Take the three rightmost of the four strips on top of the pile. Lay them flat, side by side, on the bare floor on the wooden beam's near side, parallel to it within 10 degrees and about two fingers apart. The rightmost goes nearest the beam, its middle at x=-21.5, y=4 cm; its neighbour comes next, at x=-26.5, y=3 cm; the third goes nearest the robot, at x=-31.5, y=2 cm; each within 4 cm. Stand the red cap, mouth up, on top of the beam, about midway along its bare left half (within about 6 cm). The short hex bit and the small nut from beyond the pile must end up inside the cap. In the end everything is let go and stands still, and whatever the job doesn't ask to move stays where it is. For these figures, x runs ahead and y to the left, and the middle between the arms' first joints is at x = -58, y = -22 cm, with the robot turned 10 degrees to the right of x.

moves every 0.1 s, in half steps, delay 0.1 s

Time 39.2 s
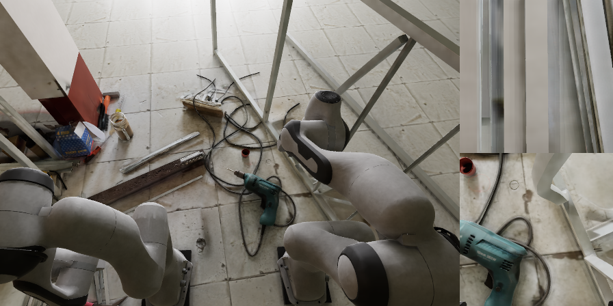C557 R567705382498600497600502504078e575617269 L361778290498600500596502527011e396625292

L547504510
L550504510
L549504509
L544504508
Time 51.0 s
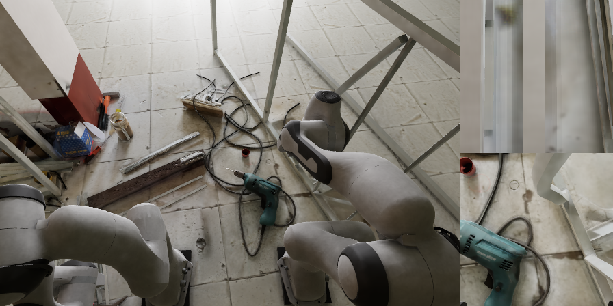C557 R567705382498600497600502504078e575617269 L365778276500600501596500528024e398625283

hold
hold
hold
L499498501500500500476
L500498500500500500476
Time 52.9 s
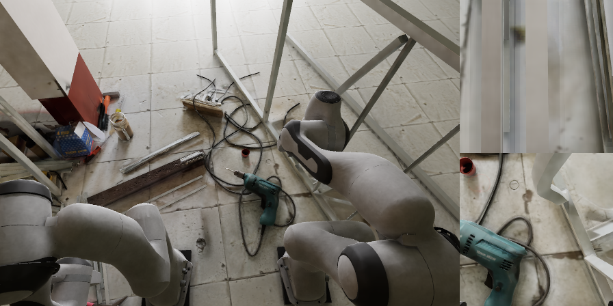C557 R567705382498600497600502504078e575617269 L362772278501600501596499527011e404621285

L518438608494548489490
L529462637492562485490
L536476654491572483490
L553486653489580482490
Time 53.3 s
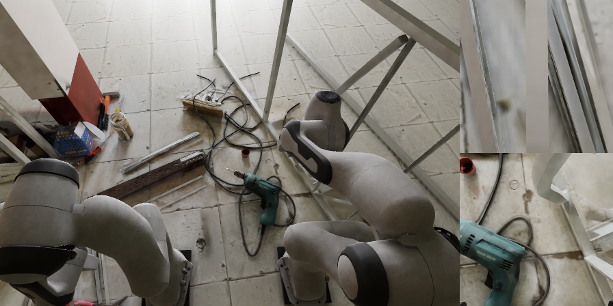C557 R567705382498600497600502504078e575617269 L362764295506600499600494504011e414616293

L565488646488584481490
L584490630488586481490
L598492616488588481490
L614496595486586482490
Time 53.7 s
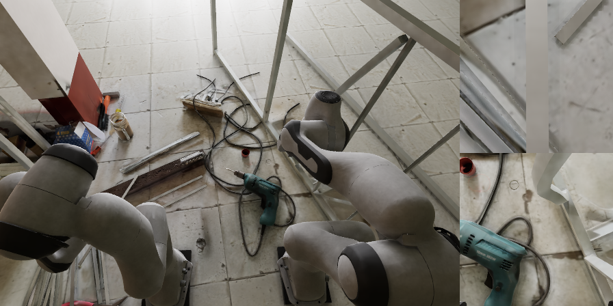C557 R567705382498600497600502504078e575617269 L372765320514599492592484465011e416615301

L628498579486584482490
L640502557487580485490
L644506541488576486490
L623516517490564491490
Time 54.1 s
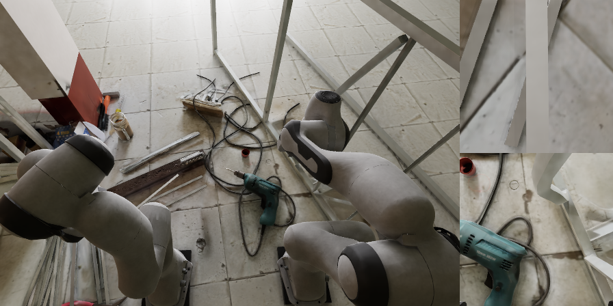C557 R567705382498600497600502504078e575617269 L391766336519596481568473432011e419615308

L602526498491552492490
L570542480493532496490
L553558475496516496490
L541560475500504494490
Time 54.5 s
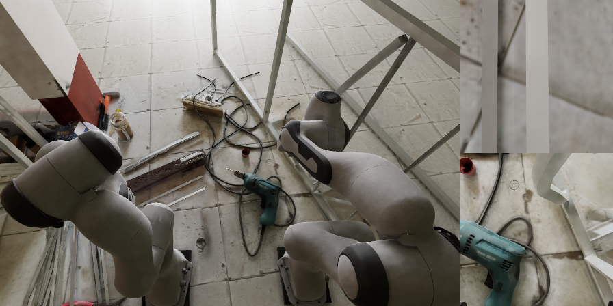C557 R567705382498600497600502504078e575617269 L405769338513595472548469418011e419616312

L534558477501498490490
L522542485500498492490
L508526494
L501514501
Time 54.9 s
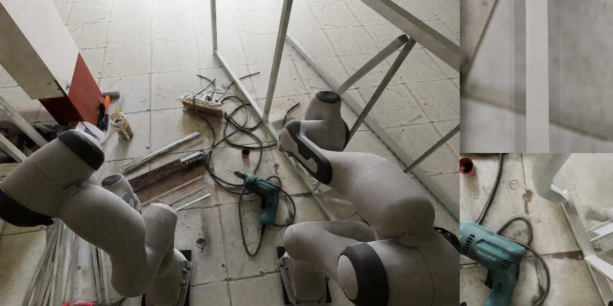C557 R567705382498600497600502504078e575617269 L410776335516595472547468418011e409620314

L499506501
L500504500
L500504497
L501504496
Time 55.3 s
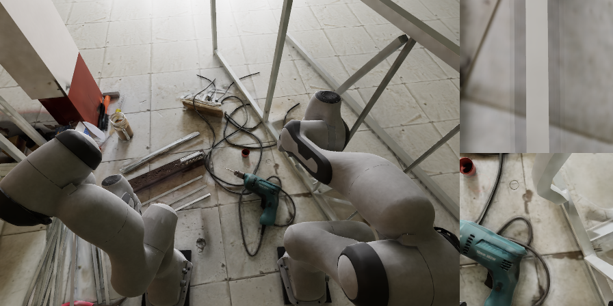C557 R567705382498600497600502504078e575617269 L409777336516595472547468418011e407621315

L501504499
L501504499
hold
hold
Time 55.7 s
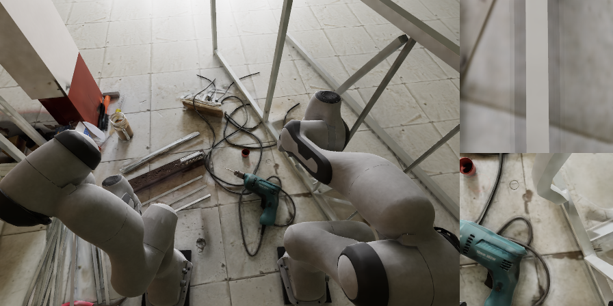C557 R567705382498600497600502504078e575617269 L410777335516595472547468418011e407621315

hold
hold
hold
hold
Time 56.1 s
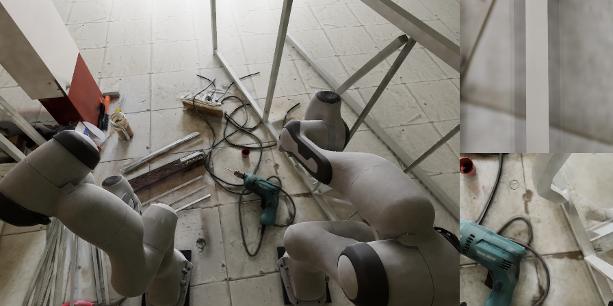C557 R567705382498600497600502504078e575617269 L410778335517595472547467418011e406622315

L500502500
L500504500
L500504500500500500514
L500504500500500500509
L501504501501500499509
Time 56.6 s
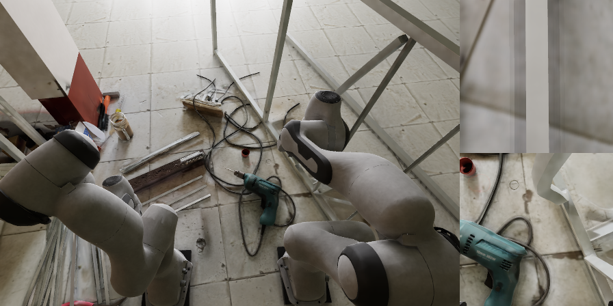C557 R567705382498600497600502504078e575617269 L410778335516595472547467418017e406622316

L501502501
hold
hold
hold
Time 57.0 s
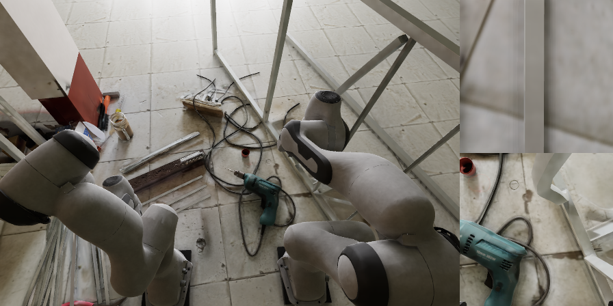C557 R567705382498600497600502504078e575617269 L410778335516594472547467418019e405622316

hold
L496490504
L492482506
L487454518
L479428527
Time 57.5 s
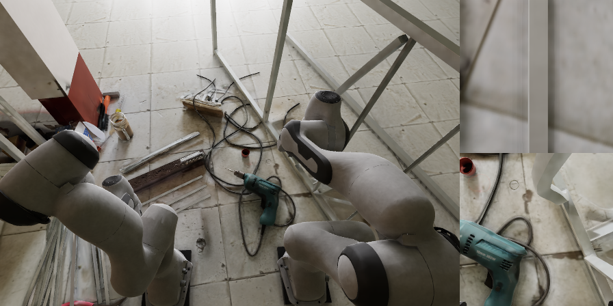C557 R567705382498600497600502504078e575617269 L410778337518595473547468418019e406622316

L488412543497498506500
L495406550496496513500
L523416570497490519540
L547430586497486519540
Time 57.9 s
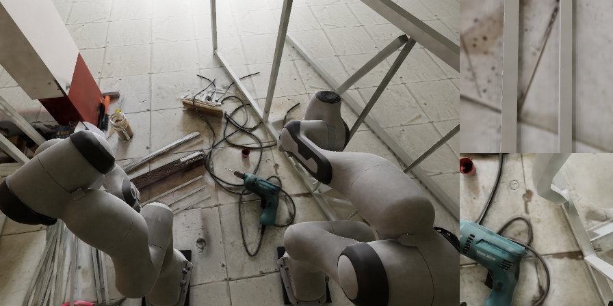C557 R567705382498600497600502504078e575617269 L410769348522595477549469419026e417617314

L566442600499484518532
L576448610499480516511
L587456612499476516500
L593460612501472514500
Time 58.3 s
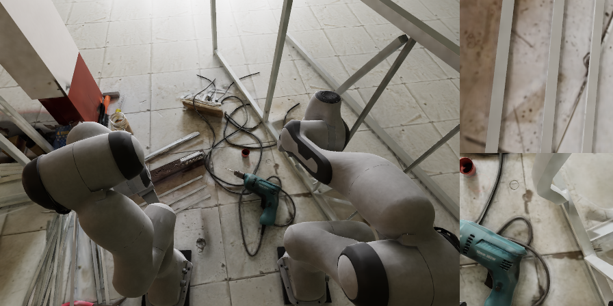C557 R567705382498600497600502504078e575617269 L420762365517597481558474422064e430614316

L605466604501470511500
L617474598502472510500
L630486589502472507500
L638496583502474504500
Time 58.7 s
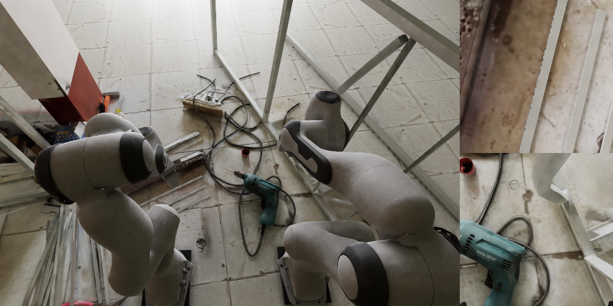C557 R567705382498600497600502504078e575617269 L435756383511598486570482431064e434615319

L647504574503474503500
L648512567503474503500
L649516559503474503500
L649518557502474504500
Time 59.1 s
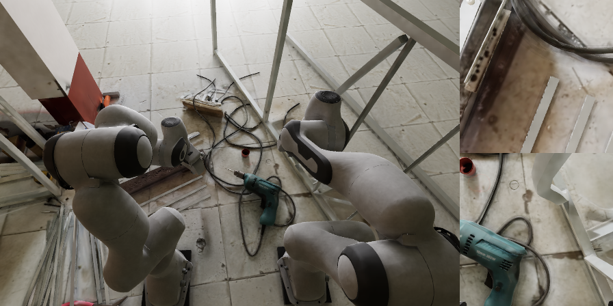C557 R567705382498600497600502504078e575617269 L458755396509599491579488440064e432618327

L649518557503474506500
L649516559503474508500
L650516561505476507500
L650514564503476508500
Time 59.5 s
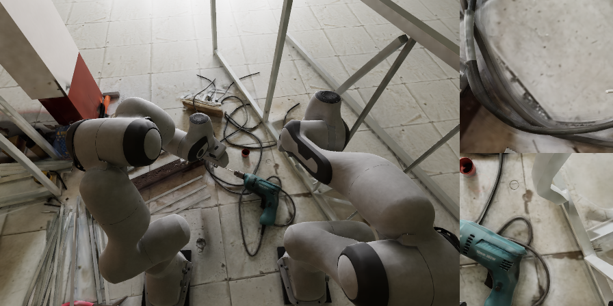C557 R567705382498600497600502504078e575617269 L481757404507600495587492451064e436623339

L647514564503476508500
L645512567503476511500
L628510562503480511500
L612508556502482510500
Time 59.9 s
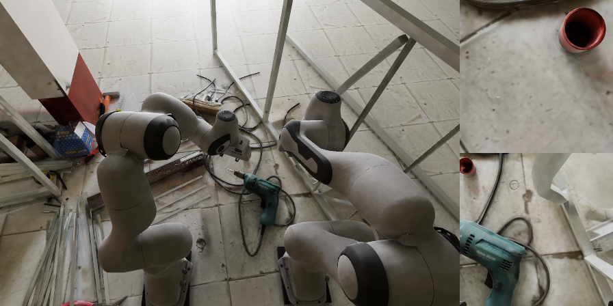C557 R567705382498600497600502504078e575617269 L503760412504600499593496463064e445630348

L581502544502488507500
L555498534503490506500
L528494523502494504500
L512490514
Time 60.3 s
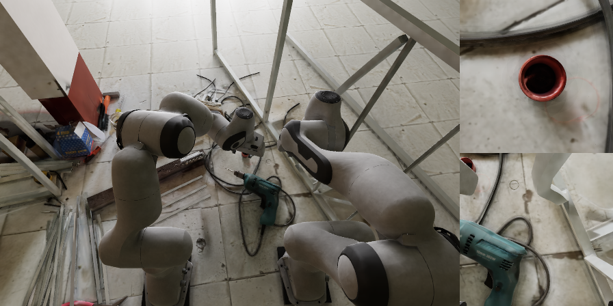C557 R567705382498600497600502504078e575617269 L516762418502600500595498469064e453636354

L505486507
L504484504
L506482503
L507482501
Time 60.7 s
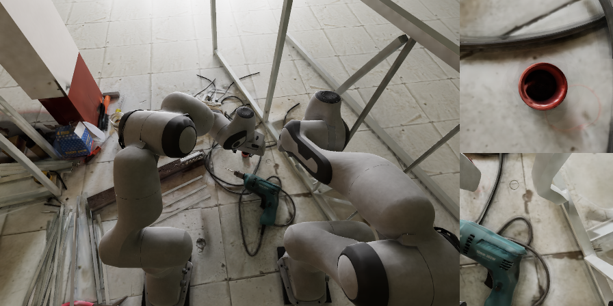C557 R567705382498600497600502504078e575617269 L517762419501600500595499470064e453637355

L506486500
L503488497
L498490496
L497492494
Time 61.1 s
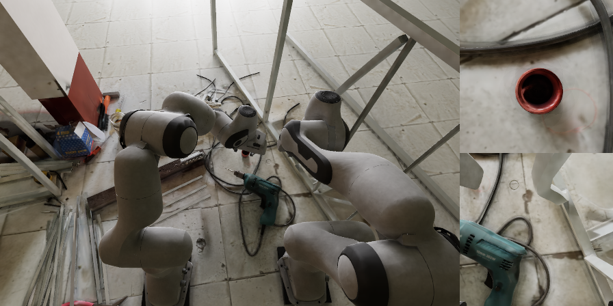C557 R567705382498600497600502504078e575617269 L518761420500600500595499470064e454637355

L496492496
L496492496
L496494496
L496498496
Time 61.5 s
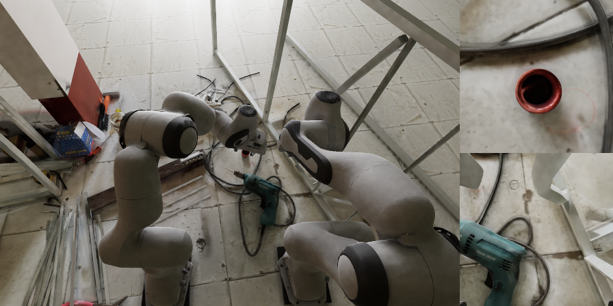C557 R567705382498600497600502504078e575617269 L518760420500600500595500470064e454636355

L497500494
L495502493
L497502494
hold
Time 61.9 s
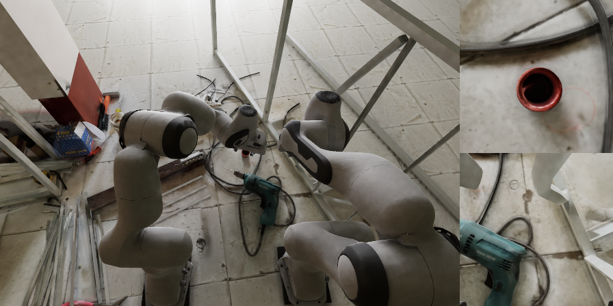C557 R567705382498600497600502504078e575617269 L518760419500600500595500470064e454636354

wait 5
L505506507
L506512514
L514530532
L521546549
L524564560
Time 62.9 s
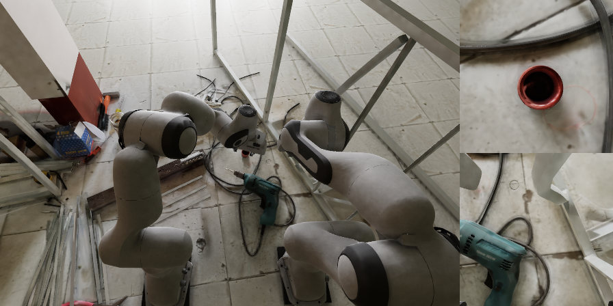C557 R567705382498600497600502504078e575617269 L517760420500600500595500470064e454636355

L529582564
L528592552
L526594543
L523584531
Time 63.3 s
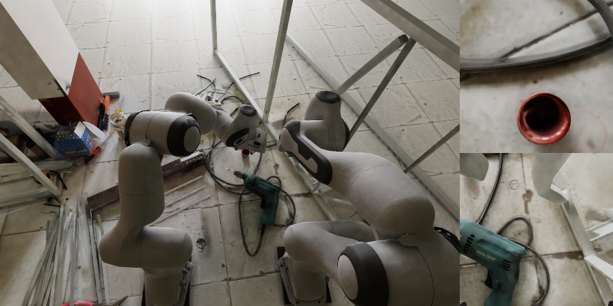C557 R567705382498600497600502504078e575617269 L519766425500600500595500470064e455642359

L517572526
L514554523
L512538522
L511528521
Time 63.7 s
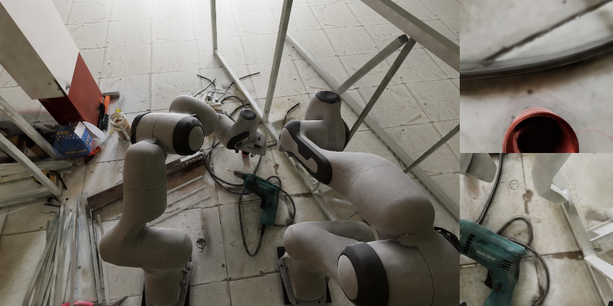C557 R567705382498600497600502504078e575617269 L520774426501600499595499470064e457647363

L511524521
L509526519
L509524517
L509520511
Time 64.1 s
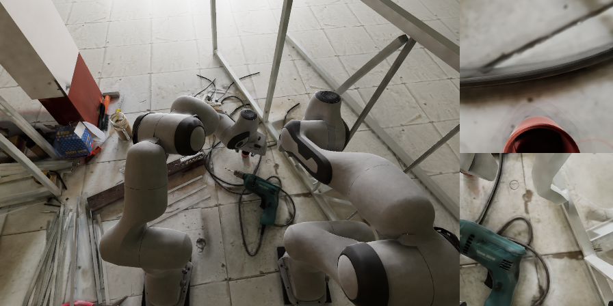C557 R567705382498600497600502504078e575617269 L520775427500600500595500470064e457649363

L505512507
L502504504
L499496501
L497492500
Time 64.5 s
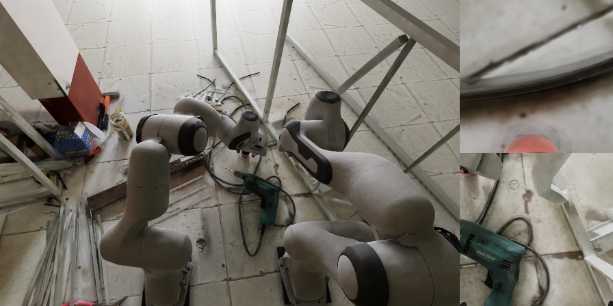C557 R567705382498600497600502504078e575617269 L522778429500600500595500470064e459652365

L497492497
L496494496
L496494496
L496494496
L496494496
L496494496
L496494496
L496494496
L496494496
L497494494
L495496493
